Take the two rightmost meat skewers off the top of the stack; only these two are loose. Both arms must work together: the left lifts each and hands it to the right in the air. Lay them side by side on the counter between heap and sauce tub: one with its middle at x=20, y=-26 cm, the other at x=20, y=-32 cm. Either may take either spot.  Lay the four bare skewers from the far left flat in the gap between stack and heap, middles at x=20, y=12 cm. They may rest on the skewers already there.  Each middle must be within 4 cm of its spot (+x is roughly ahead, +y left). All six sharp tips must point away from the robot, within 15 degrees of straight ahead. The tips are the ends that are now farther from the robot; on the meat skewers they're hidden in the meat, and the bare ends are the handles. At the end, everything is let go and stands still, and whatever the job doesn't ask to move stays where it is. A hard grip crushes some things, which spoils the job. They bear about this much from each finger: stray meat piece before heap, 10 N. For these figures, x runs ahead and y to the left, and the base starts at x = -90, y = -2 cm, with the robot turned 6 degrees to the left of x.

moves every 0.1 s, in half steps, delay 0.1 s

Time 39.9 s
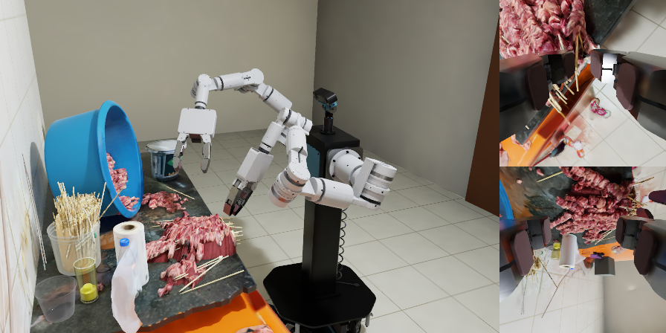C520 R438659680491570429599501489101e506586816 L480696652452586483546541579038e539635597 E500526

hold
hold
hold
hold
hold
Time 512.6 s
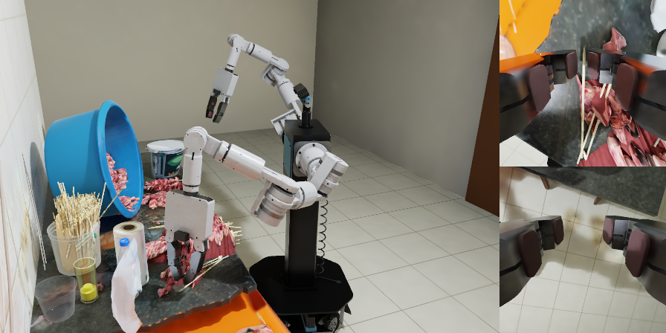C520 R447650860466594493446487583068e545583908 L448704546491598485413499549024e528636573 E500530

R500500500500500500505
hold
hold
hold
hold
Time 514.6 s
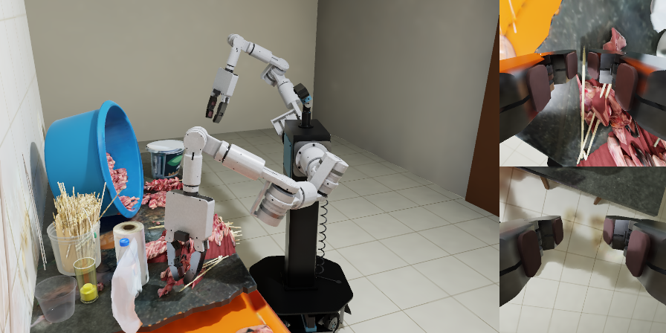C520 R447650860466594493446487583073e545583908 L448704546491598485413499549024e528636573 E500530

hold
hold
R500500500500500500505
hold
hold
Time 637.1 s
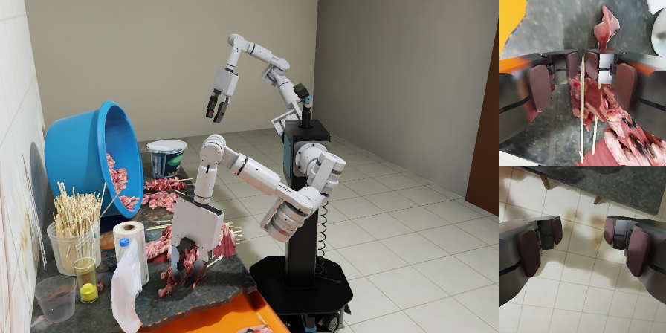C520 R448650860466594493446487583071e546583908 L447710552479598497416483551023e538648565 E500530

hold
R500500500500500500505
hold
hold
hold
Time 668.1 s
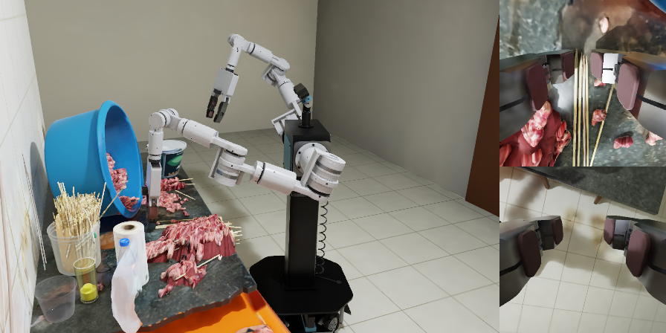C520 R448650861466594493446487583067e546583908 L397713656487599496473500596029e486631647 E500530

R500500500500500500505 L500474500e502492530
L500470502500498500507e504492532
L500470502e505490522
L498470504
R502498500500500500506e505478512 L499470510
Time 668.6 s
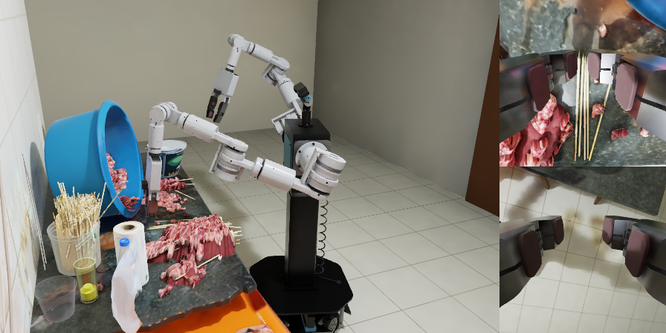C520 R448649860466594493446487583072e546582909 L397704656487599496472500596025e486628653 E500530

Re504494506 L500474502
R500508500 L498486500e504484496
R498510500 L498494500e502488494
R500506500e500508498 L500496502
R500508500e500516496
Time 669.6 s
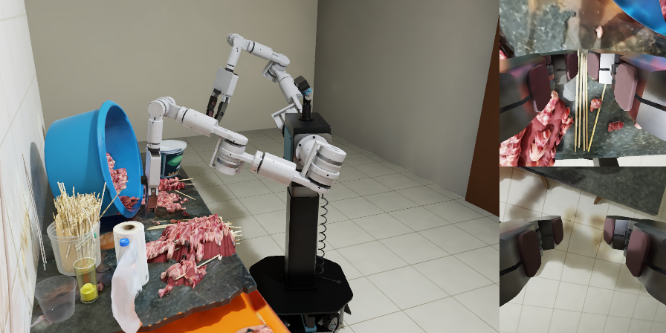C520 R448650860466594493446487583068e547578912 L397702657488599496472500596025e486623655 E500530

R500502500500500500505e501520488 L500500494e506508500
Re503518486 L502502506
Re503518486
Re501518488 Le507504484
R500500500500500500505e501518488 L500498494e506508500
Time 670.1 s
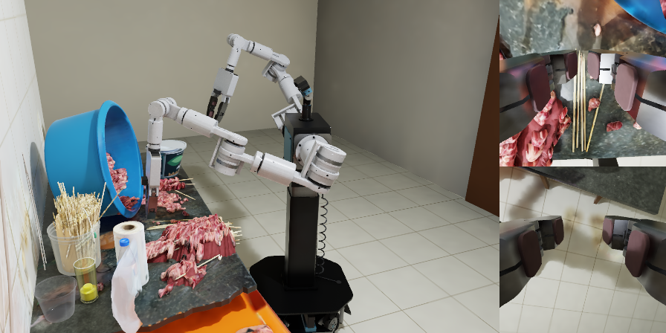C520 R448650861466594493446487583073e547578912 L397702656487599496472500596024e486623653 E500530

Re503516486 L502502506
Re503516486
Re501516488 Le507504486
R500498500500500500505e501516488 L498498494e506508500
Re503516488 L502502508
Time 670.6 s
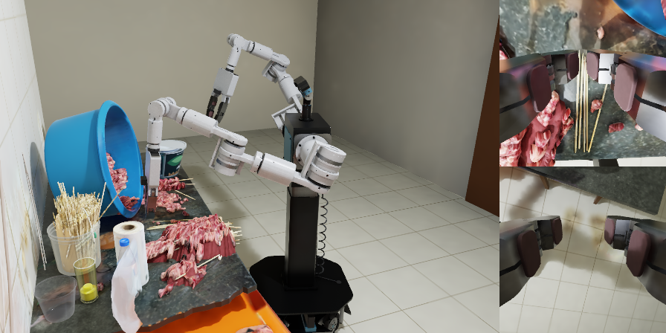C520 R448650861466594493446487583072e547578912 L396701655487599496472500596024e486623653 E500530

Re503516486
Re503518488 Le507504486
Re503518488 L498500494e506506498
Re503516488
Re503516486 L502500504
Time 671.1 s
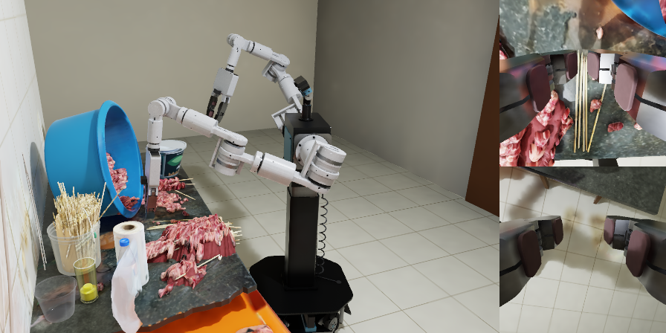C520 R447650860466594493446487583068e547578912 L397701656487599496473500596025e486623654 E500530

R500500500500500500505e501520486 Le507504482
Re503520488 L498502494e506508498
Re503516488
Re503516486
R500498500500500500506e503518486 Le507504484
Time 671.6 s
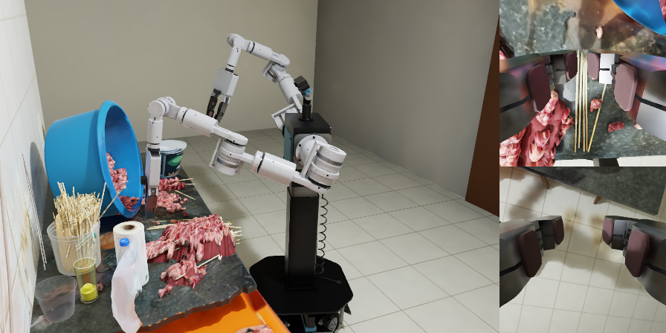C520 R448650861466594493446487583073e546578912 L397702657488599496472500596023e486623655 E500530

Re501518488 L500498494e506508500
Re503518488 L502502508
Re503516486
Re503518486 Le507504484
Re501518488 L500498494e506508500
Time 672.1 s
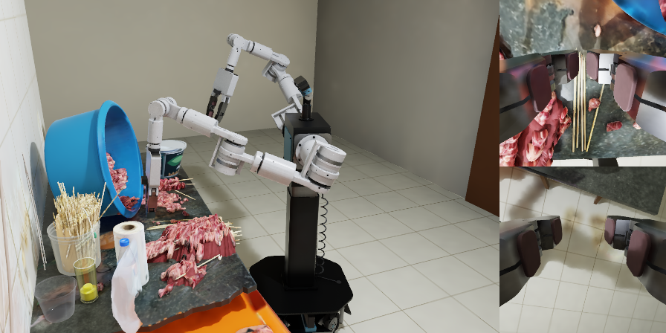C520 R448650861466594493446487583071e547578912 L397702655487599496472501596024e486623653 E500530

Re503518486 L502502508
R500502500500500500505e503518486
Re503518488 Le507504482
Re501518488 L500498494e506508500
Re503518486 L502502508
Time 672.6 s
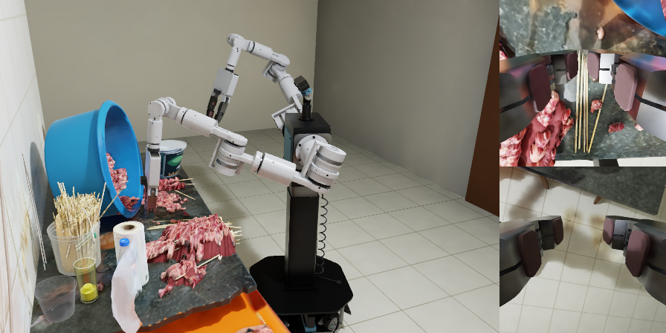C520 R447650860466594493446487583068e547578912 L397701656487599496472500596025e486623653 E500530

R500500502500500500505e503518486
R500500502e501518486 Le507504482
Re501518486 L500500494e506508500
Re503518486 L502502506
R500500500500500500505e503516486
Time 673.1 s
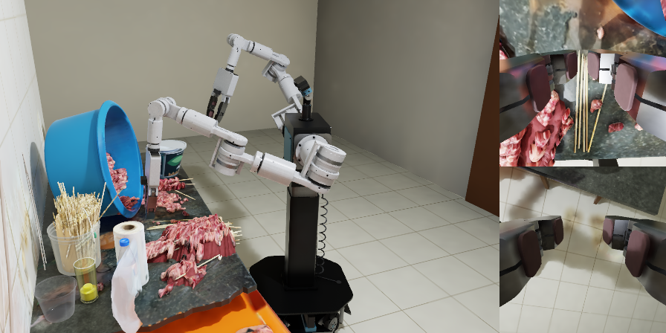C520 R448650860466594493446487583072e547578912 L397702656488599496473500596024e486623654 E500530

Re501516488 Le505504484
Re501516488 L498498494e506506498
Re503516488 L502502506
Re503516486
Re501518488 Le507504486
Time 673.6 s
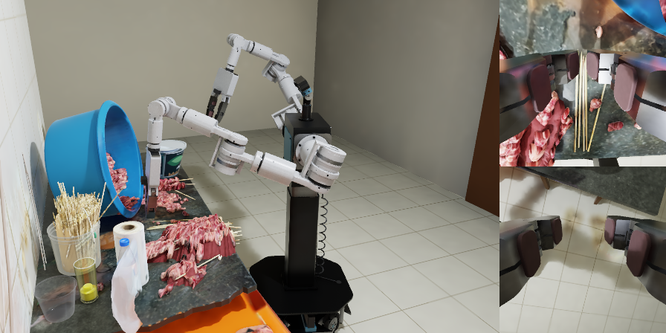C520 R447650860466594493446487583070e547578912 L398702657488599496473500596024e486623654 E500530

Re501518488 L498500494e506508498
R500502500500500500505e503516488
Re503514486
Re501516486 Le507504484
Re501518488 L500498492e506508500
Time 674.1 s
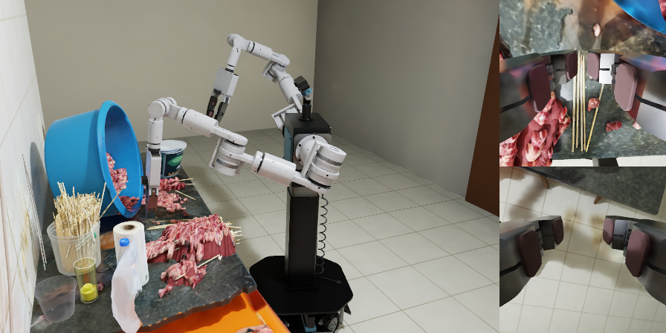C520 R448650861466594493446487583067e547578912 L397702656487599496472500596025e486623653 E500530

R500500500500500500506e503516486 L502502506
Re503516486
Re501518488 Le507504484
Re501518488 L498498494e506506498
Re503516488 L500500504
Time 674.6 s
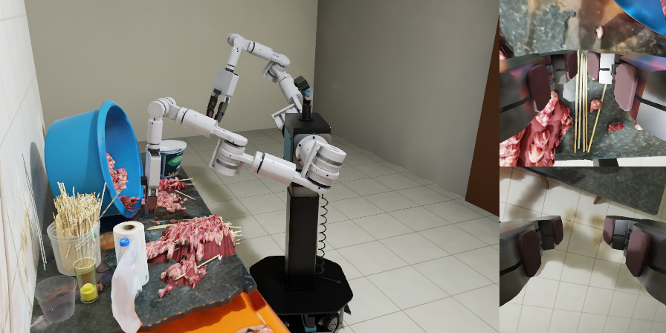C520 R448650861466594493446487583073e547578912 L397701656487599496472500596023e486623653 E500530

Re503516486
Re501518486 Le507504482
R500500500500500500505e501520486 L500500494e506508500
Re503518486 L502504506
Re503518486
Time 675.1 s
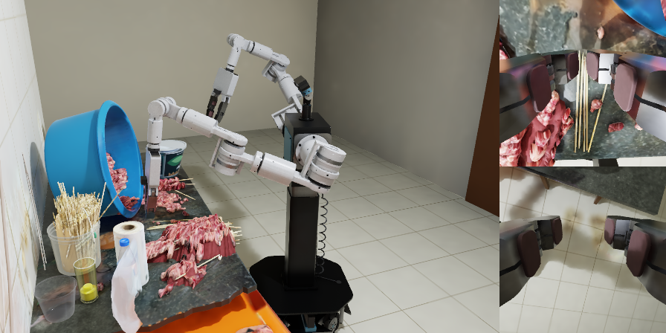C520 R448650860466594493446487583069e547578912 L397702656488599496472500596025e486623654 E500530

Re501518488 Le507504484
R500500498500500500506e501516488 L498498494e506506498
Re503516488
Re503516486 L502498504
Re503520486 Le507504482
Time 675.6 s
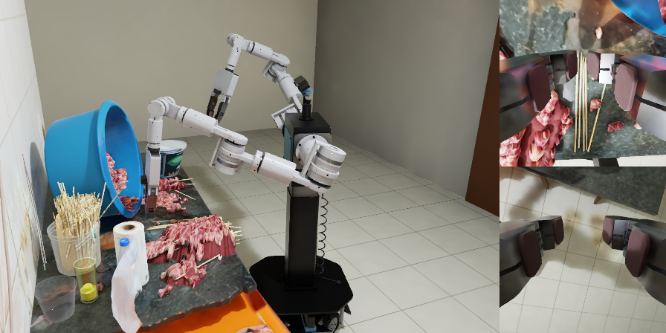C520 R448650860466594493446487583071e546578912 L397702657488599496472500596025e486623655 E500530

Re503520488 L498502494e506508498
Re503518488 L500504504
Re503518486
R500500502500500500505e503518488 Le507504484
Re503518488 L500500494e506508500
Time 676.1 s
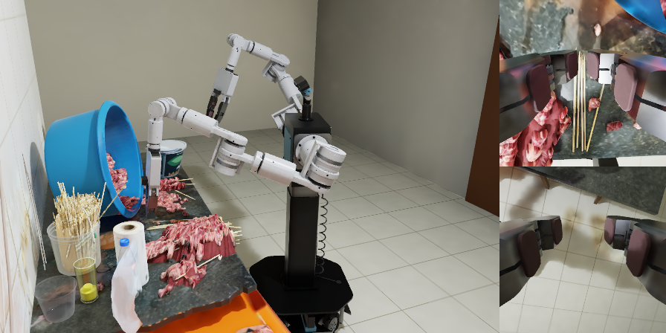C520 R448650861466594493446487583073e547578912 L397702656487599496472500596023e486623653 E500530

Re503518486 L502502508
Re503516486
R500500500500500500506e501518488 Le505504484
Re501518488 L500500492e506508500
Re503516486 L502502508
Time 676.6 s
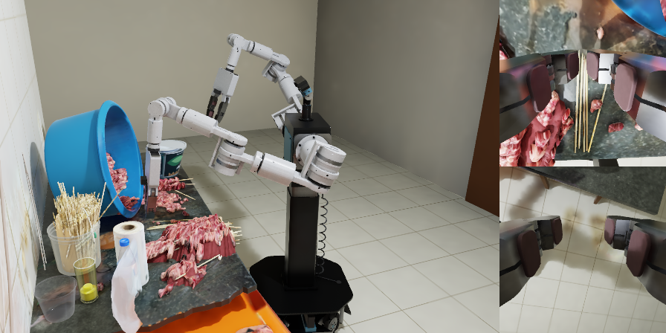C520 R448650860466594493446487583068e547578912 L397701656487599496472500596025e486623653 E500530

Re503516488
Re501516488 Le505504484
Re501516488 L500500492e506510500
Re503516488 L502502508
Re503516488
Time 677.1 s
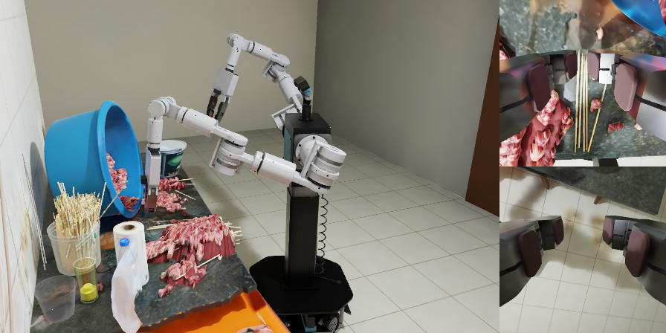C520 R448650860466594493446487583072e547578912 L397701656487599496473500596025e486623654 E500530

Re503516488 Le505504484
Re503516488 L498498492e506508500
Re503516488 L502502508
R500498500500500500505e503516486
Re503518488 Le507504484
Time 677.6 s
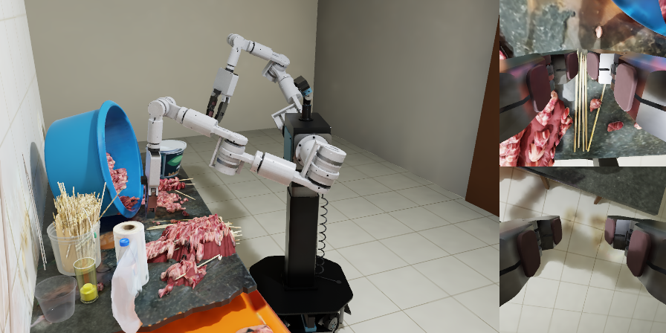C520 R448650860466594493446487583072e547578912 L397702658488599496473500596023e486623654 E500530

Re503518488 L498500494e506508500
Re503516488 L500502504
Re503516486
Re503518488 Le507504484
L500496492e501496484
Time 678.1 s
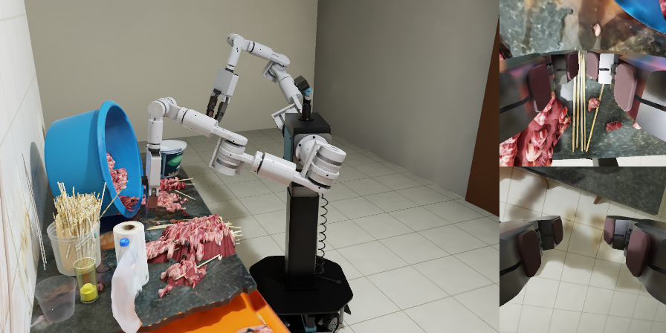C520 R448650861466594493446487583067e547578912 L397702656487599496472500596025e486623651 E500530

L504490504e502490470
L505476490498504502500e505484452
L503464482496504506500e506486428
L505456490498506508500e510482424
R500500500500500500506 L507452486497506510500e514480433
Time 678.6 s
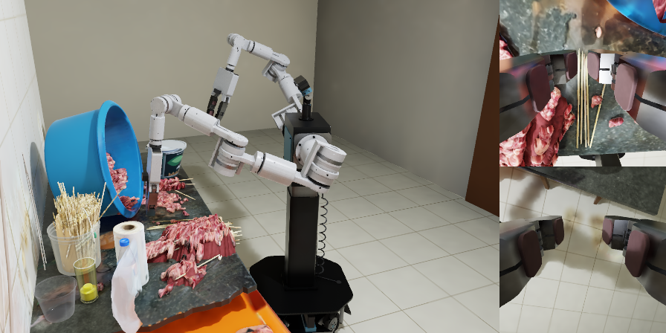C520 R448649860466594493446487583072e547578912 L398696656484599495475501597024e487620641 E500530

L507452486497504510500e516482439
L507460488498502508500e515486455
L504474492498502506500e510492471
R500500500500500500505 L502490496e505498482
hold
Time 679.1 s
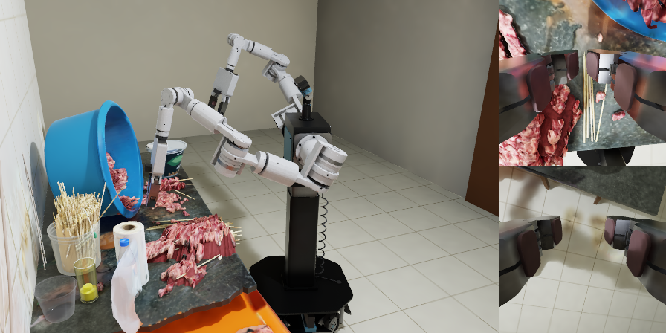C520 R448650860466594493446487583072e546578912 L400688653478597494478501597024e490617630 E500530

hold
hold
hold
hold
hold
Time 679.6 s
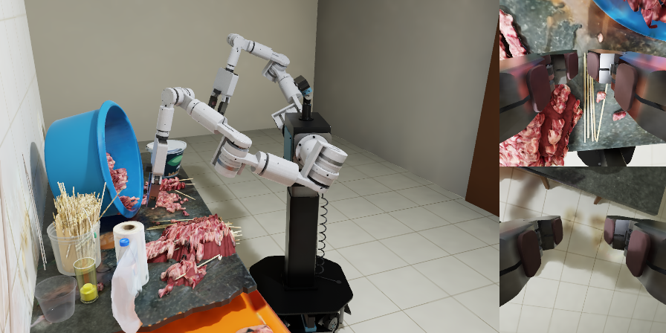C520 R448650860466594493446487583068e546578912 L400688653478597494478501597025e490617630 E500530

R500500500500500500505
hold
L502500492500502500500e501502490
L508504474502510498500e506506466
R500498500500500500505 L517508453502520498500e512514437
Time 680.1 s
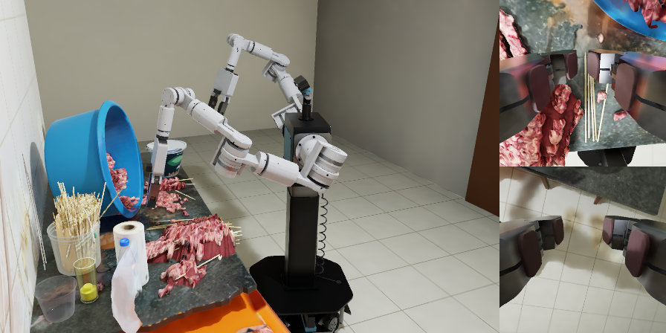C520 R448650861466594493446487583073e547578912 L400687651478597494481502598024e491618624 E500530

L526510427502526498500e522526407
L537514408504534500500e535536386
L547514389504538504500e550544367
R500500500500500500505 L557512375500542506500e568550364
L568510368497542510500e582554369
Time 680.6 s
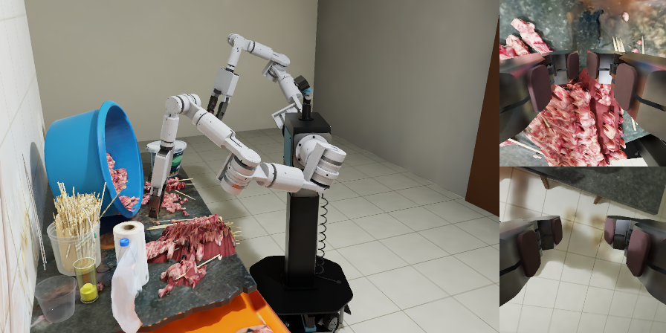C520 R448650861466594493446487583072e547578912 L411690627476597503516500599024e502627598 E500530

L578508364495540512500e600560374
L586508361489538513500e611560386
L590506367485534515500e618558401
L591504377485530515500e619554417
L588502393483526513500e612546436
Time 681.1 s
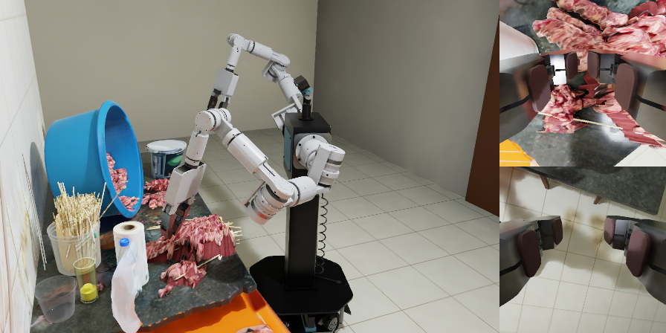C520 R448650861466594493446487583068e547578912 L433692593465594504549515586025e527641571 E500530

R500500500500500500505 L579502413483520511500e595536456
L560500435488514507500e572526470
L536500462492506503500e541514485
L513500485e514504495
R500498500500500500505 L502500496
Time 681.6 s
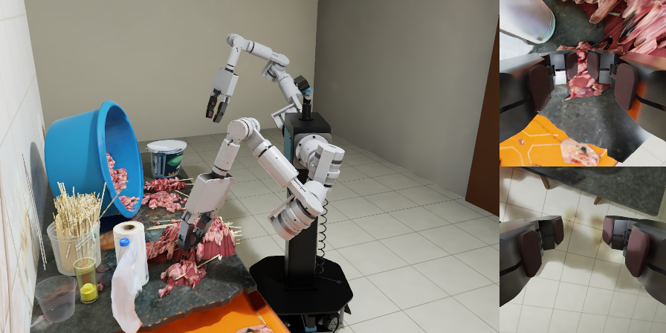C520 R447650860466594493446487583073e546578912 L446692578460592498556526578023e545648562 E500530

L500500500
hold
hold
hold
hold
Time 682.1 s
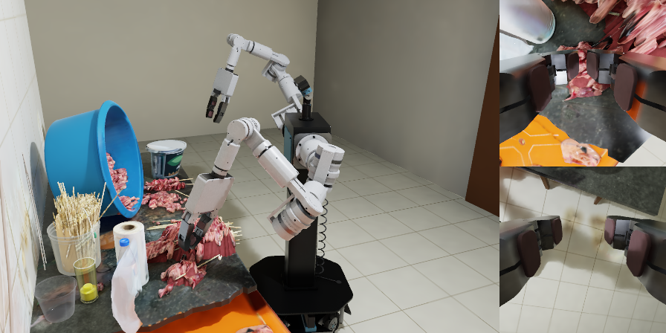C520 R447650860466594493446487583071e546578912 L446692578460592498556527578025e545648562 E500530

hold
hold
hold
hold
hold
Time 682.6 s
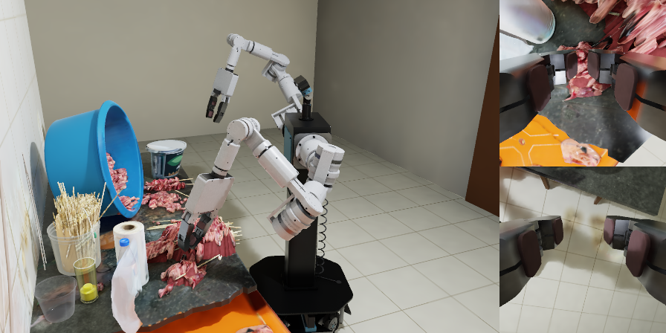C520 R447650860466594493446487583067e546578912 L446692578460592498556527578025e545648562 E500530

R500500500500500500505
hold
hold
hold
R500500500500500500506
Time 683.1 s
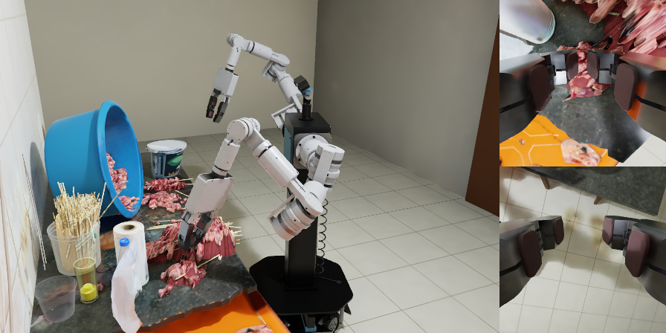C520 R447650860466594493446487583072e546578912 L446692578460592498556527578023e545648562 E500530

hold
hold
hold
hold
hold
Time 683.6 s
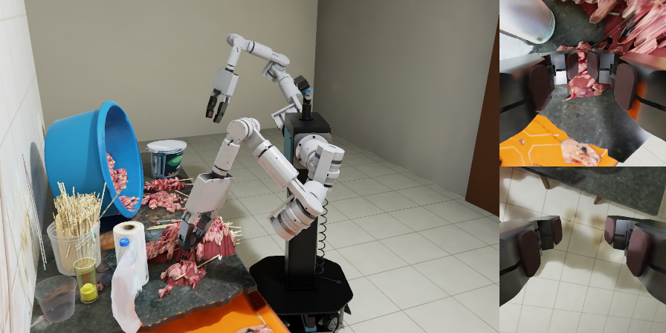C520 R447650860466594493446487583072e546578912 L446692578460592498556527578025e545648562 E500530

hold
hold
hold
hold
hold
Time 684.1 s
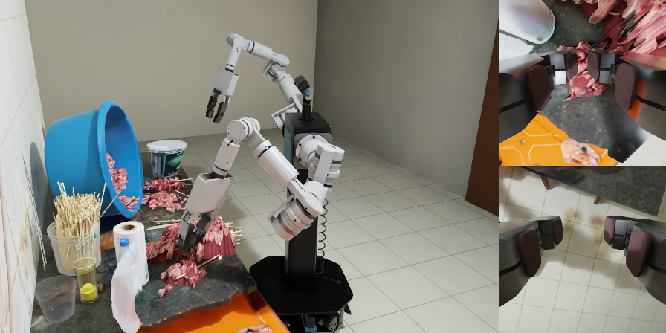C520 R447650860466594493446487583068e546578912 L446692578460592498557527578024e545648562 E500530

hold
hold
hold
hold
R500498500500500500505
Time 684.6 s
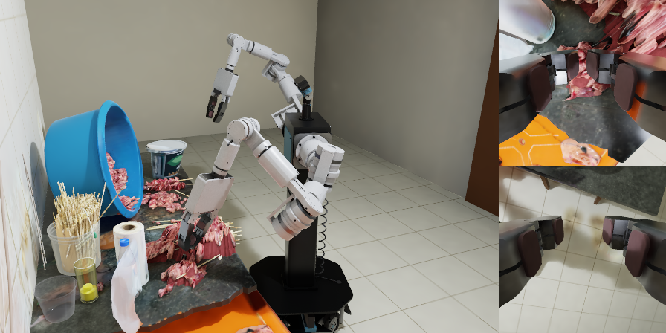C520 R447650860466594493446487583073e546578912 L446692578460592498557527578024e545648562 E500530

hold
hold
hold
R500500500500500500506
hold
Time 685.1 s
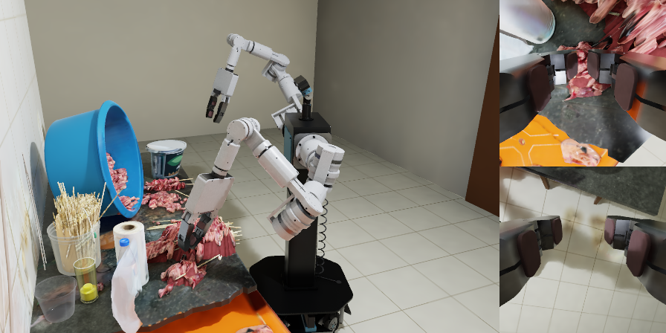C520 R447650860466594493446487583073e546578912 L446692578460592498557527578025e545648562 E500530

hold
hold
hold
hold
hold
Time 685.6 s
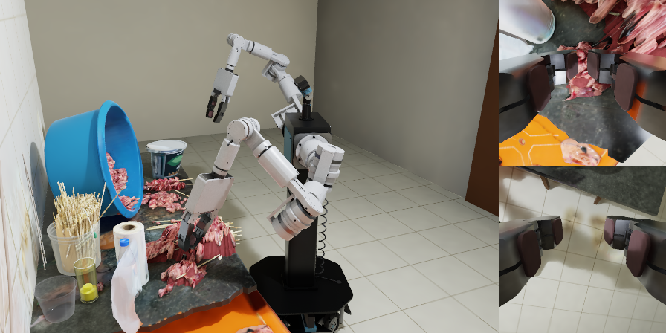C520 R447650860466594493446487583068e546578912 L446692578460592498557527578023e545648562 E500530

hold
hold
hold
L500506500500500500540
R500500500500500500505 L500510500500500500540
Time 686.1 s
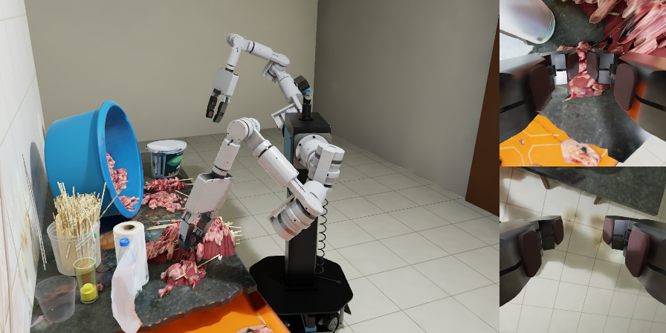C520 R447650860466594493446487583073e546578912 L446693578460592498557527578051e545648562 E500530

L502512498500500500540
L502512498500500500538
L500510500500500500520
R500498500500500500505 L500508500
L500508500
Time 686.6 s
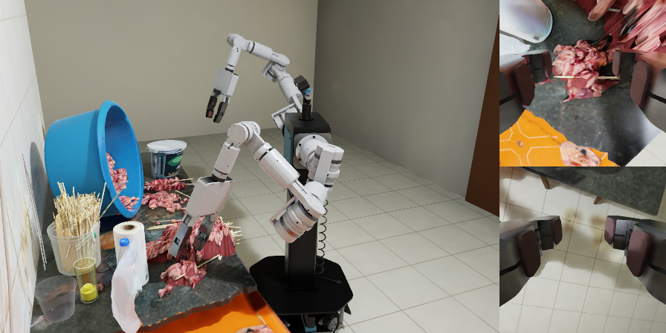C520 R447650860466594493446487583072e546578912 L446695578460591498557527578101e547649561 E500530

L500506500
L500504500
L500506500
L500506500
L502504500
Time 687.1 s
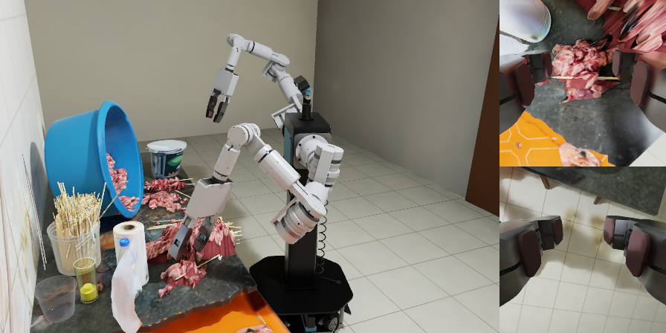C520 R447650860466594493446487583067e546578912 L446697578460591498557527578101e548650561 E500530

R500500500500500500505 L502504500
L500504498
hold
L500504500
R500500500500500500506 L500504500e494508502
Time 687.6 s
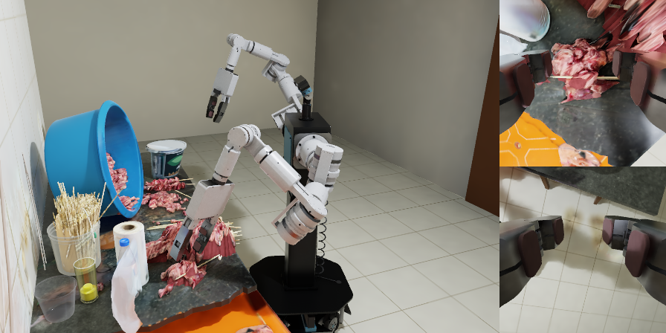C520 R447650860466594493446487583073e546578912 L446698578459591498557527578101e548651561 E500530

L500504500e494508502
L500506502
L500506500
L500504500
L500504500
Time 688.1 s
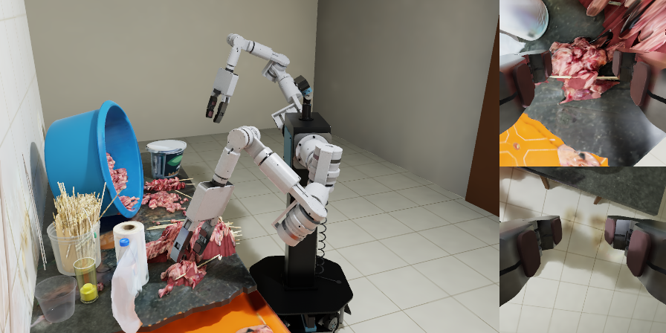C520 R447650860466594493446487583072e546578912 L446699578460592498557527578101e548652561 E500530

hold
hold
hold
hold
hold
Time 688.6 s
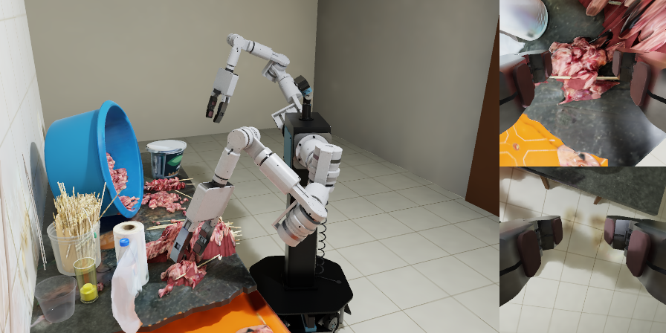C520 R447650860466594493446487583068e546578912 L446700578460591498557527578101e548652561 E500530

hold
hold
hold
hold
R500498500500500500505
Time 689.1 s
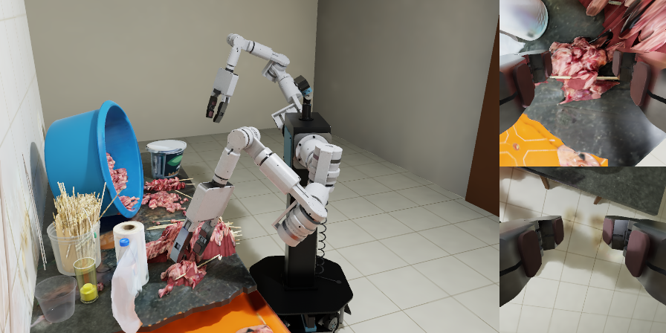C520 R447650860466594493446487583073e546578912 L446700578460591498557527578101e548652561 E500530

hold
hold
hold
R500500500500500500505
hold
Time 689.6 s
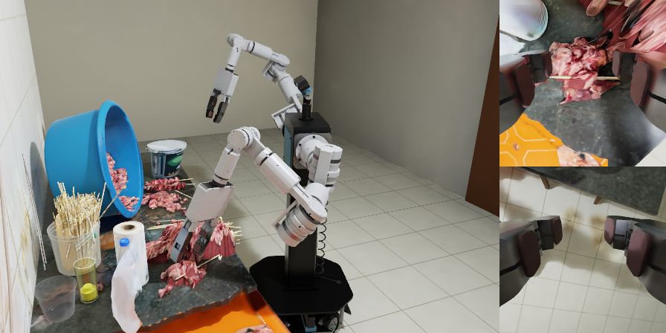C520 R447650860466594493446487583072e546578912 L446700578460591498557527578101e548652561 E500530

hold
hold
R500500500500500500505
hold
hold
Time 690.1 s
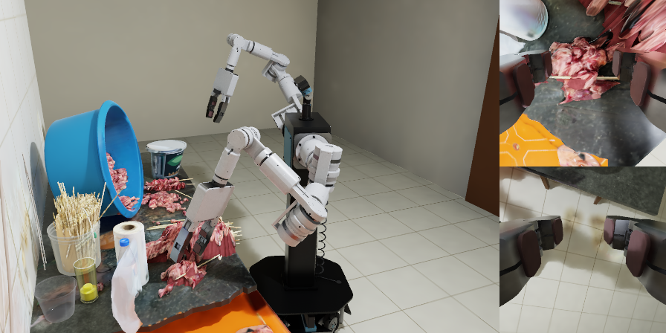C520 R447650860466594493446487583067e546578912 L446700578460591498557527578101e548652561 E500530

R500500500500500500505
hold
hold
hold
R500498500500500500506
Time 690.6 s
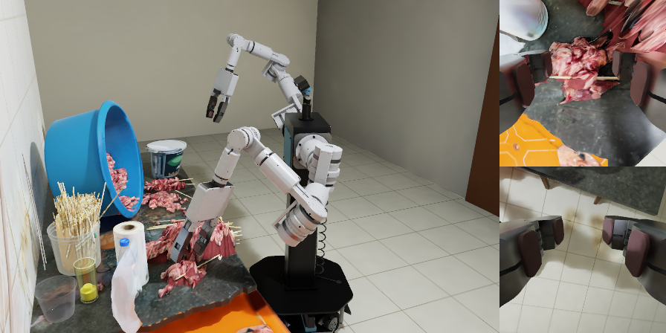C520 R447650860466594493446487583073e546578912 L446700578460591498557527578101e548652561 E500530

hold
hold
hold
hold
hold
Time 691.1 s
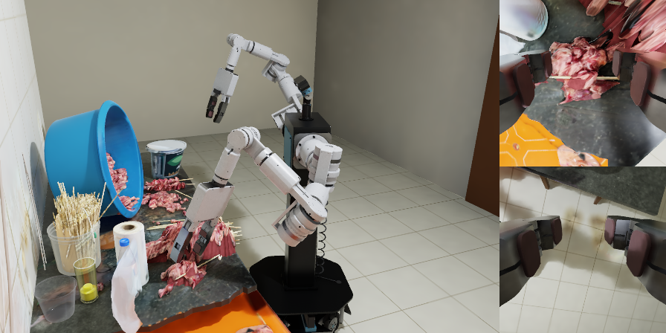C520 R447650860466594493446487583071e546578912 L446700578460591498557527578101e548652561 E500530

hold
R500500500500500500505
hold
hold
hold
